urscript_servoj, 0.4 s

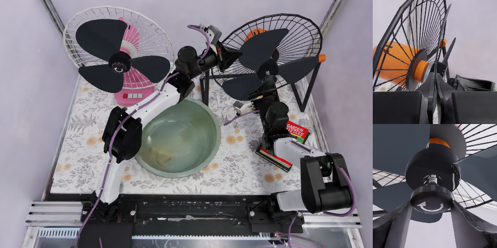R joints 8 80 31 46 4 -114, 425 -288 253, 100 8 -3, 0 41 91, 52. L joints -37 125 110 31 26 -19, 459 -156 374, 42 -87 25, -91 -39 16, 3. Camera -171 11 966, 51 1 -86, 1 -100 -1
servoj([0.1449, 1.3949, 0.5486, 0.8047, 0.0693, -1.9826]) # right
rq_move(101) # right
servoj([-0.6462, 2.1794, 1.9198, 0.5492, 0.4460, -0.3231]) # left
rq_move(247) # left

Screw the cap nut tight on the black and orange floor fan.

servoj([0.1354, 1.4372, 0.5838, 0.8149, 0.0506, -1.9837]) # right
rq_move(221) # right
servoj([-0.6511, 2.1863, 1.9132, 0.5271, 0.4526, -0.3164]) # left
rq_move(255) # left
